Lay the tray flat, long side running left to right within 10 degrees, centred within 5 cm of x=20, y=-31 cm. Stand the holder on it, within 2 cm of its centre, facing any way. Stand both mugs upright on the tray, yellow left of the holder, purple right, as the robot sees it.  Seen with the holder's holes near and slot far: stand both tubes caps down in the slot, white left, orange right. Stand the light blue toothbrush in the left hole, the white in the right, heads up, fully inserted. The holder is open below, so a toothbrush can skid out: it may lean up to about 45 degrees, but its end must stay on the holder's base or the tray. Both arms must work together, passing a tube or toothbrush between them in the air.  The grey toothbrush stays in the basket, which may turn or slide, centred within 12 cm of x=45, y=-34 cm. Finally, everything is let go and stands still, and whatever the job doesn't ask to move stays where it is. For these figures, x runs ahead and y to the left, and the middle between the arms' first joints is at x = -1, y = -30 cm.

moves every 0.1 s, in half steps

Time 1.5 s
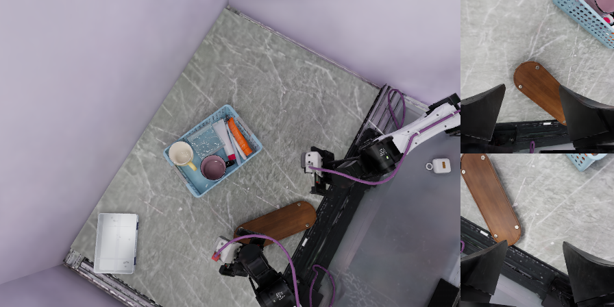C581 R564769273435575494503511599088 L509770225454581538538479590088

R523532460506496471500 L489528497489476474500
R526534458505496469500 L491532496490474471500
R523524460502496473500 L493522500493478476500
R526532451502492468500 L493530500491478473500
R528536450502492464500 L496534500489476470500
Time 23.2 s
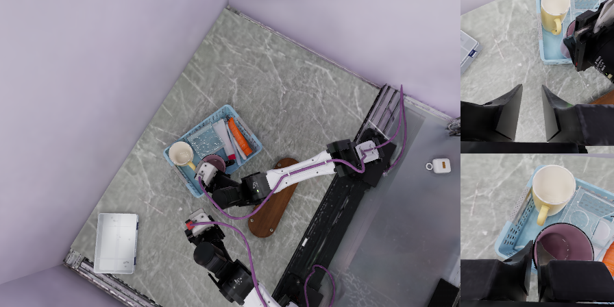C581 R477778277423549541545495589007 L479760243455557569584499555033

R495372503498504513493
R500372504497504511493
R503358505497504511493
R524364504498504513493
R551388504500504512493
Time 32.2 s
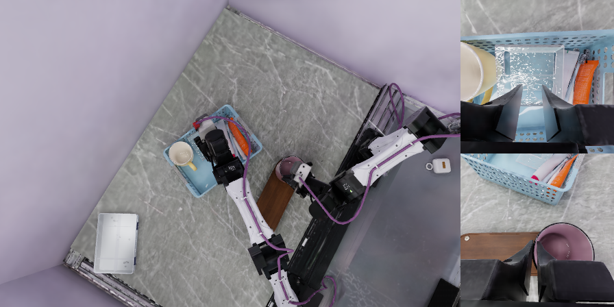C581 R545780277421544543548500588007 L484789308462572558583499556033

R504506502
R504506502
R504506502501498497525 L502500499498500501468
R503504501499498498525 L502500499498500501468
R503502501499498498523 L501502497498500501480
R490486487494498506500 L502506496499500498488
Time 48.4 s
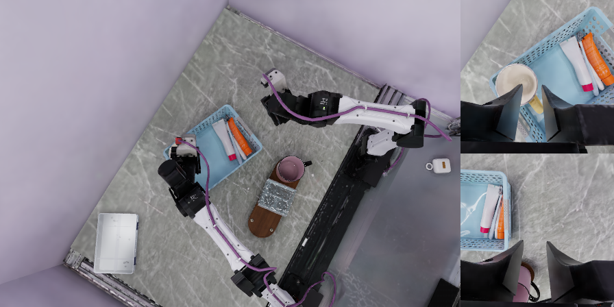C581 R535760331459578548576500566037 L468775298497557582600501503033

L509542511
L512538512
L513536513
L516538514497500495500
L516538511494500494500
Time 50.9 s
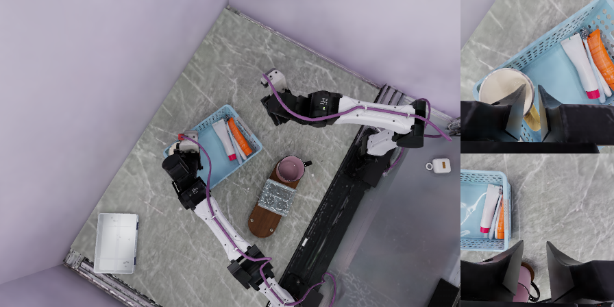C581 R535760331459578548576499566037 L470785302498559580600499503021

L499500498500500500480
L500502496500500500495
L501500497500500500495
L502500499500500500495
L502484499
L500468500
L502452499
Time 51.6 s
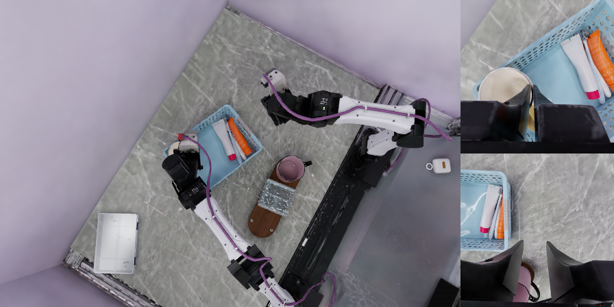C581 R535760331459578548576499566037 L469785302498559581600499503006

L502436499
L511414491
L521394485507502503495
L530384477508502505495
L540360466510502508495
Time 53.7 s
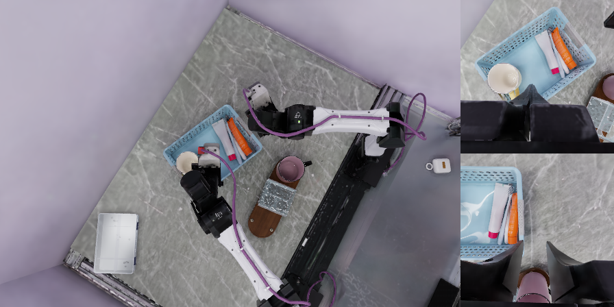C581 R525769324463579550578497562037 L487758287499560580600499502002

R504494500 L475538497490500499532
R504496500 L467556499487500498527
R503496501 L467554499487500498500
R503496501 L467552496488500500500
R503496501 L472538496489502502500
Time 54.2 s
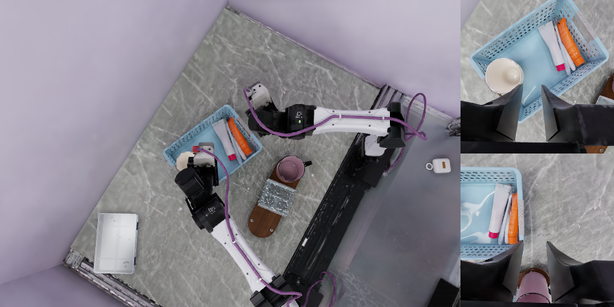C581 R525768324463578550578498562037 L483766287500565576600497503032

L472526500492502502500
L472526500492502502500
R502502499 L476528498491500501500
R502504499 L479528496491500501500
R502504499 L481524495494500501500
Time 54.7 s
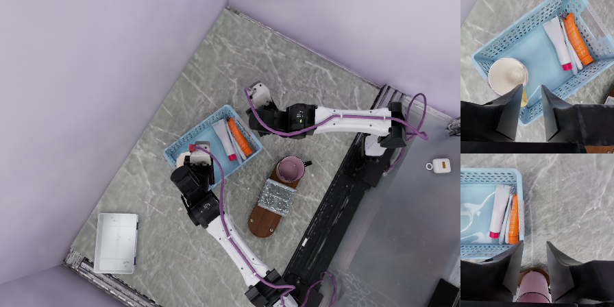C581 R525768324462578549578498562037 L480770287500567574600498502032

L481522495494500501500
L479522496494500501500
L482522497494500501500
L485518498
L489512497
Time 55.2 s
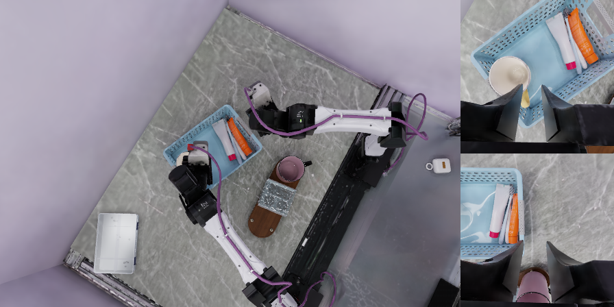C581 R525768324462578549578498562037 L478773287499568573600498503032

L491506496
L491506496
L491506496
L491506496
L495506496
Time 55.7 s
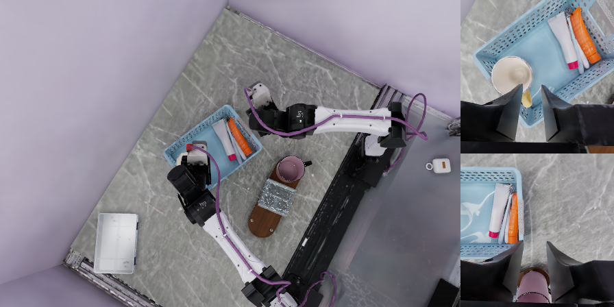C581 R525768324463579549578498562037 L477773287499569573600499502032

L498506497
hold
hold
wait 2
L501512509
L499524517
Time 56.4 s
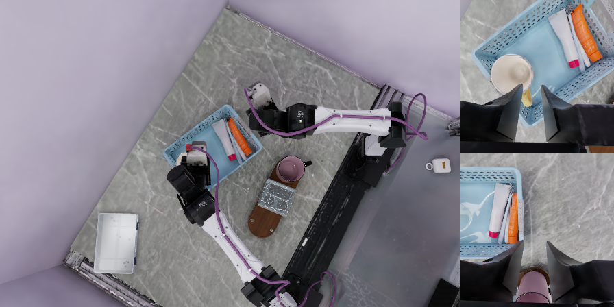C581 R525768324463579549578498562037 L477774287499570572600499502032

L498536524
L499538529
L498526524505500501500
L501516525507500503500
L506514525505500501500
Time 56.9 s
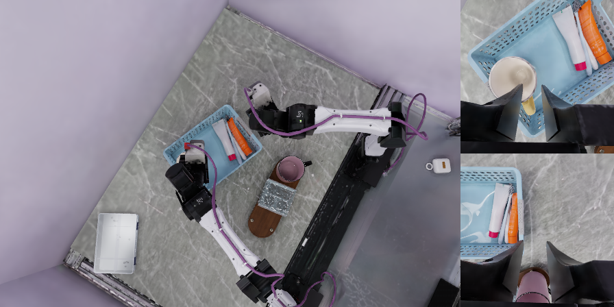C581 R525768324463579549578498562037 L475779289498570572600499503032

L508516521
L511524519
L513526518
L511520519
L511520519
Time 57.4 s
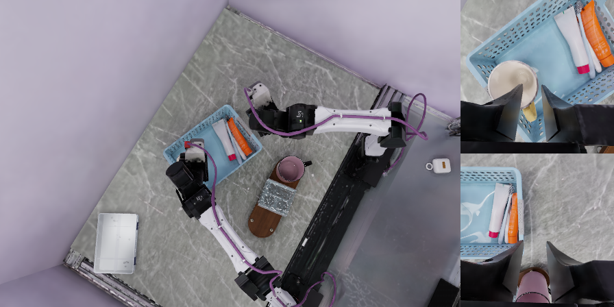C581 R525768324463579549578498562037 L474782290498569572600500502032

L511524519
L513524518
L514522515
L514516512
L513512511
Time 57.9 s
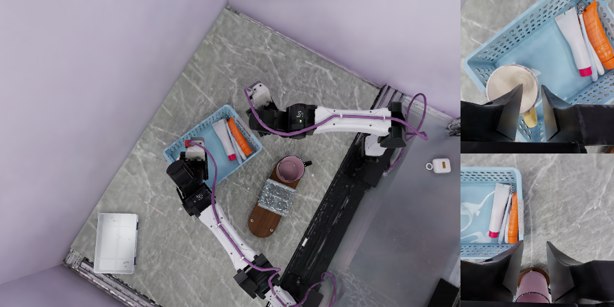C581 R525768324463579549578498562037 L474784292498569572600500502032

L514512508
L514512508
L514512508
L513512506
L509508504
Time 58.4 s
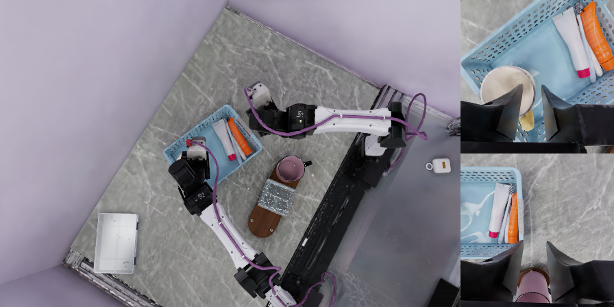C581 R525768324463579549578498562037 L476785293499569572600499502032

L504502502
hold
L497496499
hold
hold
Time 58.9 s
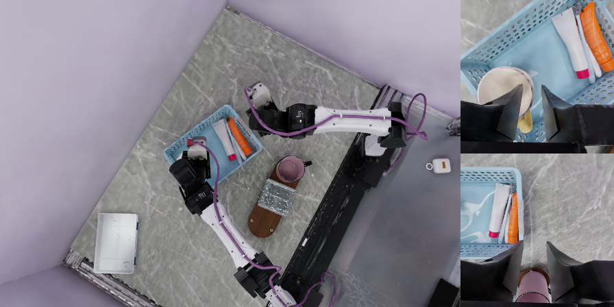C581 R525768324463579549578498562037 L476786293499569572600499503032

L497498499501500502468
L497498499501500502468
L499498498501500502480
L499498498500500500495
L499498498500500500495
L499498498500500500495
L500482500
L498464501
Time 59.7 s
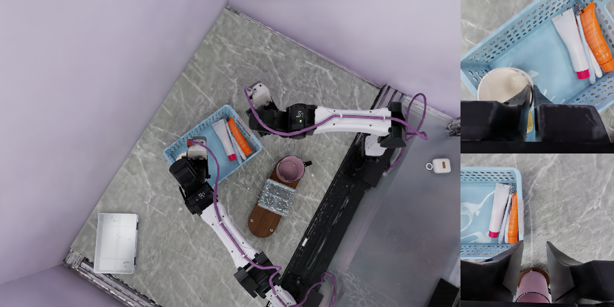C581 R525768324463579549578498562037 L476786293499569572600499503007

L500444500
L500428500
L509406495
L517390490508502505495
L526380482508502505495
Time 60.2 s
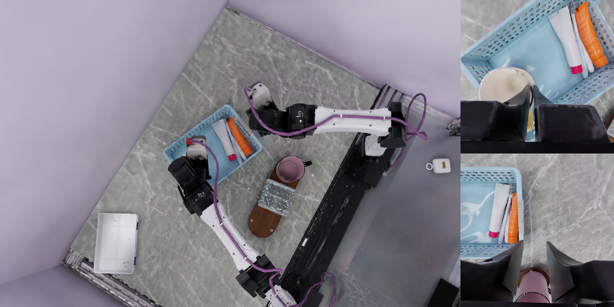C581 R525768324463579549578498562037 L478782290501573569600495503006

L524382485510502505495
L528352485515502510495
L520354497520502514495
L526344493520502514495
L532342487520502514495
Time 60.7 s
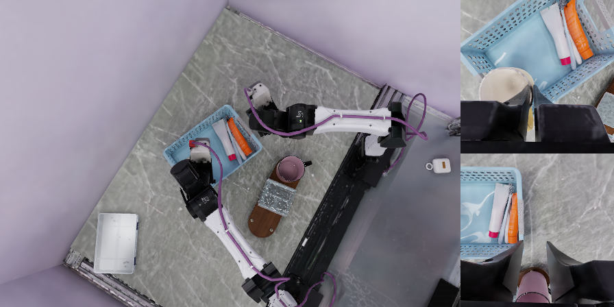C581 R525768324463579549578498562037 L482773287502574567600494503006

L546348472516502511495
L559352459516502511495
L558366460516502511495
L567396452515500510495
L571426447511500507495
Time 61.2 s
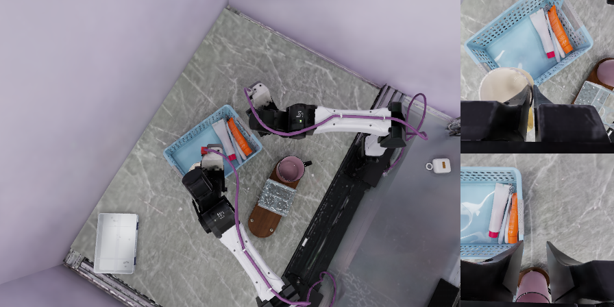C581 R525768324463579549578498562037 L492759279501572569600496503006

L570448446510500505495
R478514487500508500500 L567452452512500509495
R455528476500514500500 L561450458519500512495
R433540466499522503500 L562452460520500514495
R436534471501520502500 L542448477522500513495
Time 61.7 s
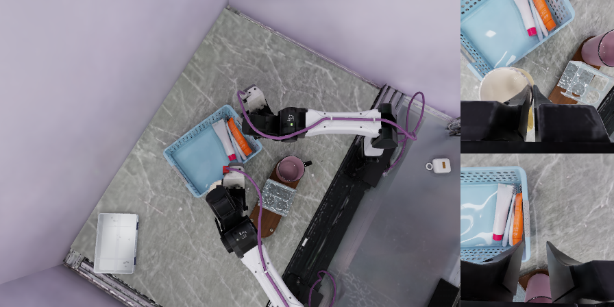C581 R521771322465579550580498560037 L505761266503575566600493503006

R436534471502522503500 L540452481522500513495
R436526476503526505500 L540462481522500513495
R424528471504530507500 L553476468518500510495
R442528474503526505500 L542468477518500510495
R448536473504526502500 L540466481520500509495
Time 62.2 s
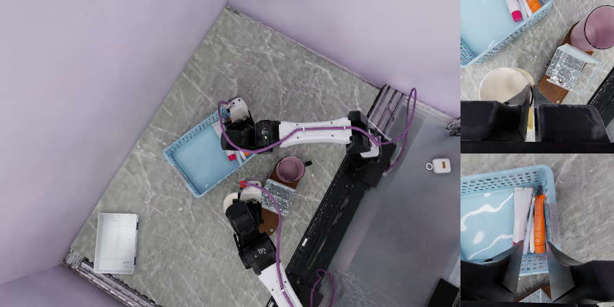C581 R508778315469579553586499551037 L517764257503575566600494503006

R449536475504528502500 L536474483521498511495
R431534472505530504500 L549490473518500510495
R448534476504524502500 L540484481517500508495
R480528486505518497500 L537482484517500508495
R509514499506512494500 L534484486520498509495
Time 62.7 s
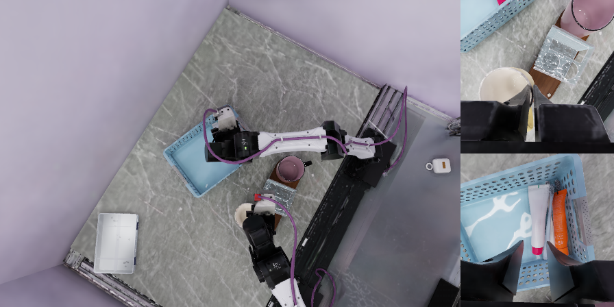C581 R498784310475579555591501541037 L526768249503575567600494502006

R509498506506510499500 L541496480518498510495
R500496504505506501500 L536492483517498508495
R498498504507506503500 L527484491519498507495
R496498505507504503500 L517480501519496507495
R497498502505504501500 L515482502519496507495
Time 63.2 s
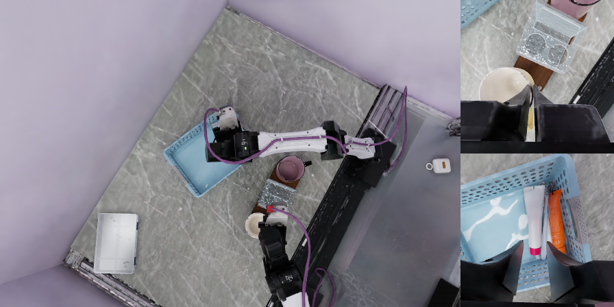C581 R499784311477579557593500537037 L535774241502574567600496502006

L516480504516498507495
R496502498 L511476507518498506495
R501508497 L506472510518498506495
R502510499 L505474511516498507495
R503506501 L505474511516498507495
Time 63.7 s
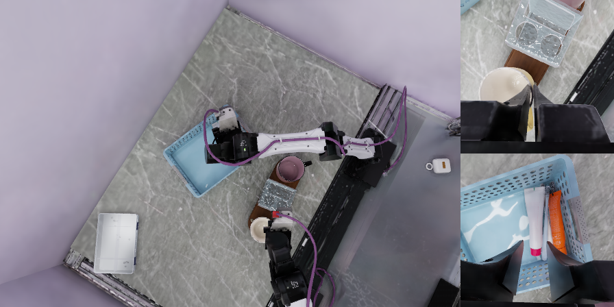C581 R499784311478578559593499537037 L539777237502574567600496502006

L506474513516498507495
L505474511516498507495
L502470515516498507495
L498468520518498506495
L495466522516498504495
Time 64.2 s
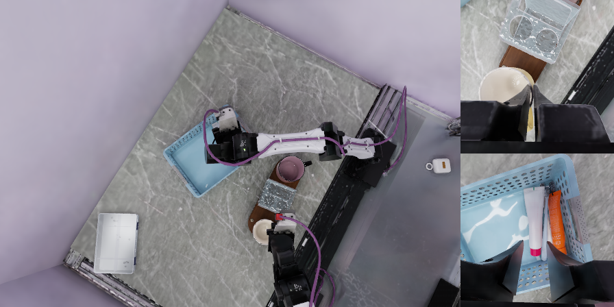C581 R499784311478578559593499537037 L541778236501574567600496503006

L493466523516500504495
L493466523515500505495
L493466523515500505495
L494466520515500505495
L494470518512500504495
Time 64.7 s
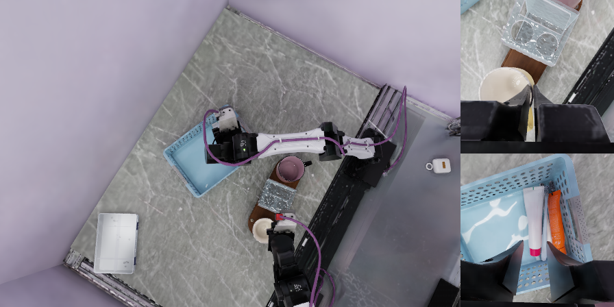C581 R499785311478578559593498537037 L540777237500572569600497503006

L495474515509500504495
R497496499 L497480511507500503495
R497496499 L498486508
R497494499 L499494503
R497496499
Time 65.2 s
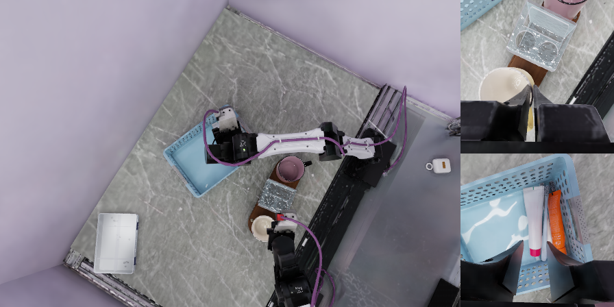C581 R499785311478578559593499537037 L540774239499569572600499503006

R497496499
R499496498
R498510497497496502500 L503512505
R496526493494494501500 L503522510
R496546498485494498500 L505526511
R490550499477494497500 L502534508
R486542499476496498500 L500544500
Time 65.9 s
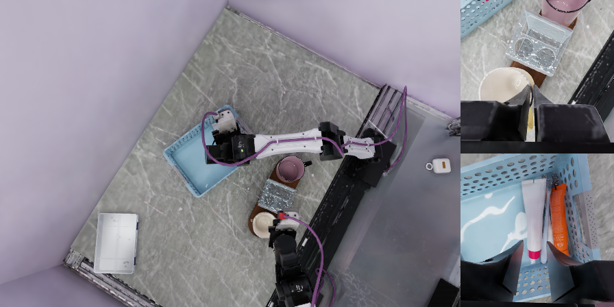C581 R499791310479580556592498539037 L540773241499567574600500502006

R490544503479498496500 L500550496493498497495
R496550500484498496500 L500544493493498497495
R498556492487496494500 L500536493493498497495
R501560490490496492500 L499530494495498499495
R500552493492496495500 L499530494495498499495
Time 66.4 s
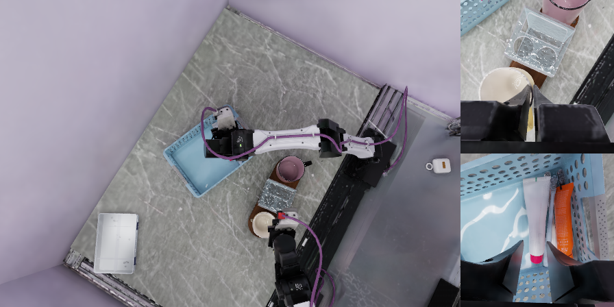C581 R498795311477584549592502539037 L540775241499566575600499502006

R500552496494498494500 L500530493492498498495
R503556498494498494500 L502532492492500498495
R501542497495498496500 L502528492492500498495
R501546497495498496500 L502520492
R502542499495498496500 L501508497
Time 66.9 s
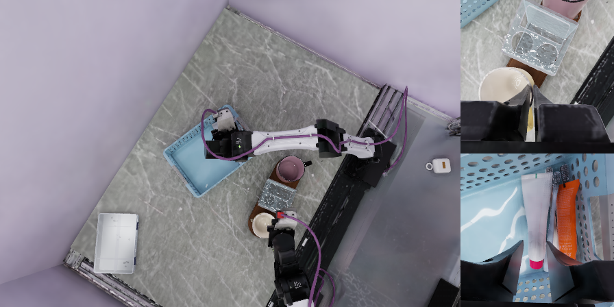C581 R498800310478584549592502539037 L540778241499568573600499502006

R501538497495498496500 L501506497
R502534499496498493500 L501506497
R502528499496498493500 L501506497
R503526498496498493500 L501506497
R503526498496498493500 L501506497
R503526498496498493500 L500506496
R502524499497500495500 L500506496
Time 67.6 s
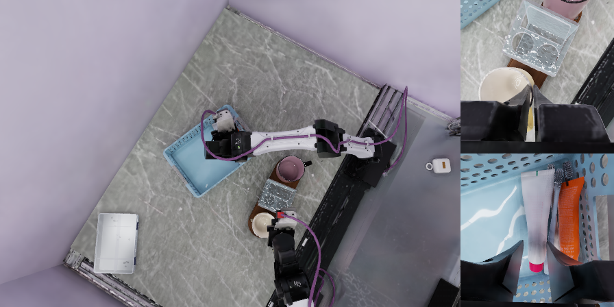C581 R498802310478585548592501540037 L540778241499568573600499502006

R501518502 L501506495
R499506503 L500506496
L500506496
L500506496
L501506495
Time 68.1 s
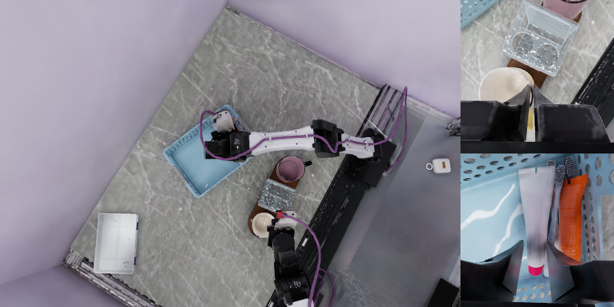C581 R498804310479586547592500540037 L540778241499568573600499502006

L502504496
L502506496
R500500500500500500462 L500504496497500499527
R500500500500500500462 L500504496497500499527
R498500501500500500473 L500504496497500499524
R500498500500500500478
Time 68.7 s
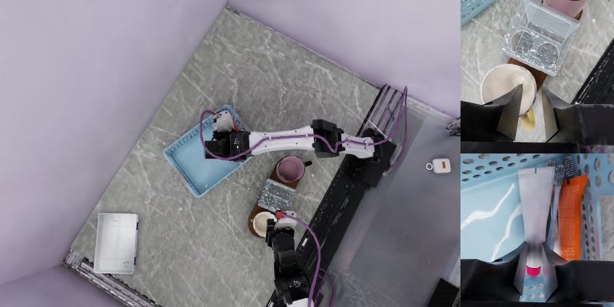C581 R498804310479586547592500540022 L540779241499569573600499502032

R500498500500500500478
R500500500500500500478
hold
R497484502513500506490
R494470506523500512490
R494456509534500514490 L501496502
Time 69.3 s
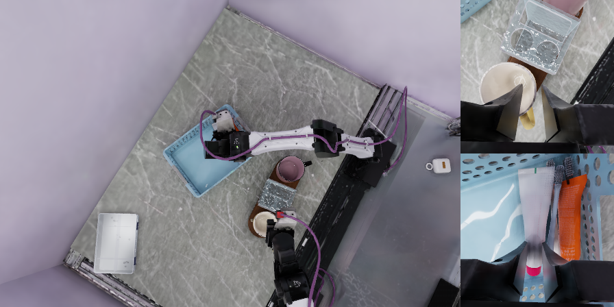C581 R498804310479585548592500540022 L540779240499569572600499502032

R492444517545502520490 L501496502
R493414516554504523490 L501494502
R494386518560504529490 L499496503
R497362518562506533490 L499496503
R499340517562506537490 L499494503
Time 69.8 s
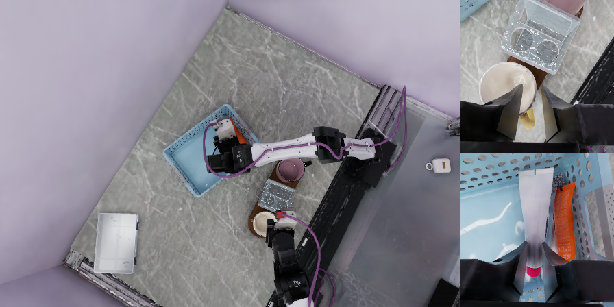C581 R498798310474569567591494541022 L540780240499569572600499502032

R496356516549506534490 L501496502
R499380514537506529490 L499494503
R506384513538504528490 L499496503
R511374510545502529490 L499496503
R512380504543502528490 L501496502
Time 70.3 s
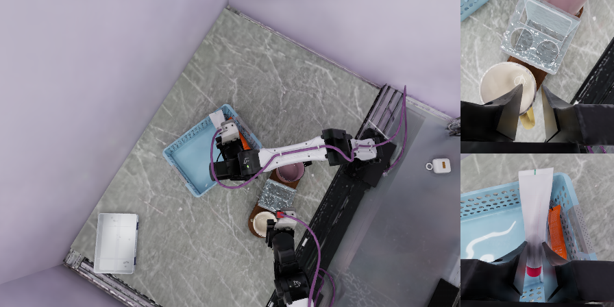C581 R497785312468552579591495540022 L540780240499569572600499502032

R512368493543492532490 L501476495
R519368489542484535490 L501456486
R528382488541476533490 L501430474
R522382482536472537490 L502416464
R504390484526478536490 L502440464
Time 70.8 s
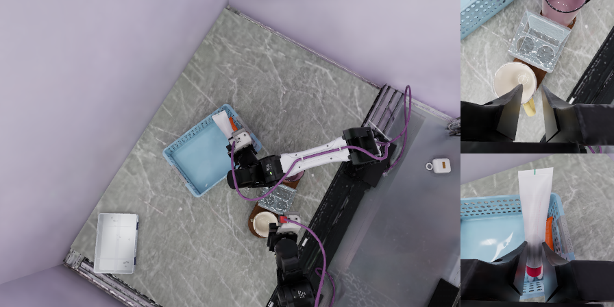C581 R503775310452533581584493553022 L540767239498566575600500502032

R502400480522478536490 L492452484494504494500
R507410477518476534490 L484458505491508489500
R520426476518476529490 L481458519492510486500
R520422471515472528490 L480452536496514486500
R515418467511468530490 L484454540498518485500
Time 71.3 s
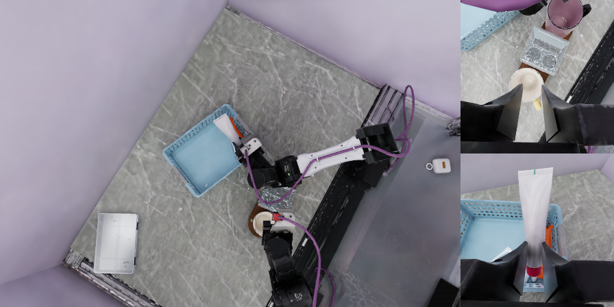C581 R506770307438521576576492564022 L535756242502566575600496501032

R516422465509464530490 L482452548497520483500
R511430468505472527490 L489466535498516485500
R510430466505470527490 L490466534498518485500
R512434462505468527490 L490464534497518483500
R523440460507462526490 L482450548499520482500
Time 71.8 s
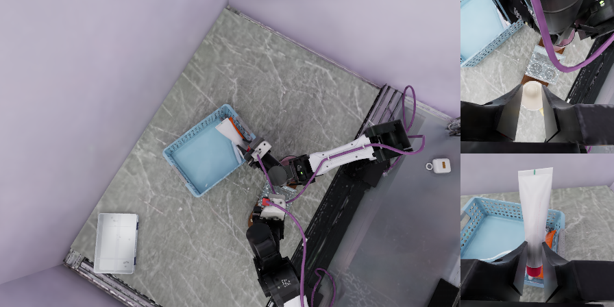C581 R509767304426513566565491575022 L529746251512565575599490493032

R519440465504468526490 L488466538498516485500
R515434463504468526490 L492470533497516483500
R517432462505466527490 L493466530496518482500
R523436458507460526490 L482450544499518479500
R520442464503468524490 L487468533499514482500
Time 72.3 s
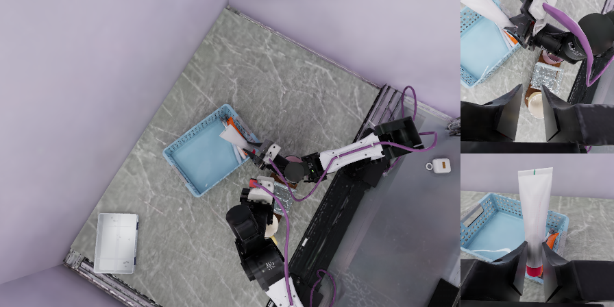C581 R512765301416508554553489584022 L523735262521562575598485486032

R518438461504466526490 L493474527495516480500
R519436458504464526490 L496470528494518478500
R528440457507460526490 L485452542495518477500
R524442462506466525490 L492472529495514480500
R525434457505460527490 L508502502490512480500
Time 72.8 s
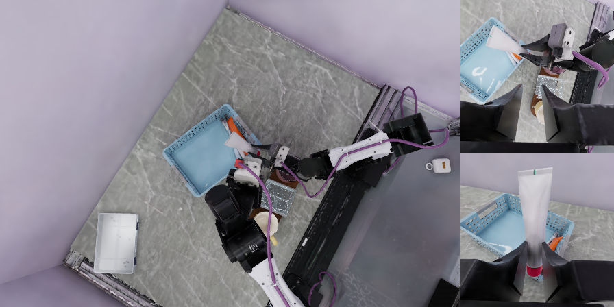C581 R516762297408502540539486591022 L517726272529559575596481478032

R532432452509452530490 L522520482487508482500
R543432448511444530490 L521512480492506486500
R547428443514440531490 L513506487494504490500
R531428455509454530490 L509504492497504490500
R530432456509456530490 L509504492498504492500
